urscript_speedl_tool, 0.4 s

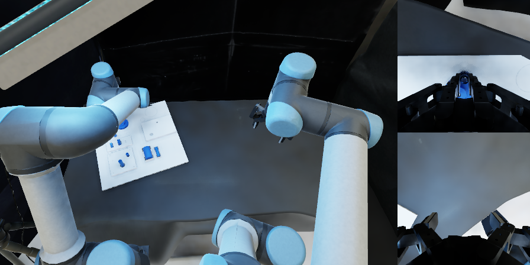R 226 668 434, -1 100 1, 80 1 -61, 85. L -384 925 722, -3 100 7, 94 1 34, 14. Camera 982, 0 84 55, 100 0 0

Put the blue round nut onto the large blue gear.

speedl(in_tool([0.000, 0.000, 0.000, 0.00, 0.00, 0.00]), a=5) # right
rq_move(0) # right
speedl(in_tool([0.002, -0.001, 0.012, 0.00, -0.11, 0.00]), a=5) # left
rq_move(255) # left
